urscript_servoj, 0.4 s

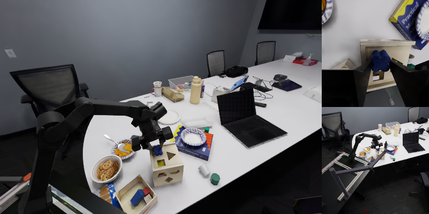R joints -25 121 93 -49 6 -61, 400 -206 165, 14 -19 -97, 57 -79 24, 34. Camera 32 -416 667, 76 37 -54, 41 -91 -4
servoj([-0.4314, 2.1177, 1.6168, -0.8602, 0.1116, -1.0691])
rq_move(154)

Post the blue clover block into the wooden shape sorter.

servoj([-0.4765, 2.2928, 1.9150, -1.1525, 0.0126, -1.0972])
rq_move(167)
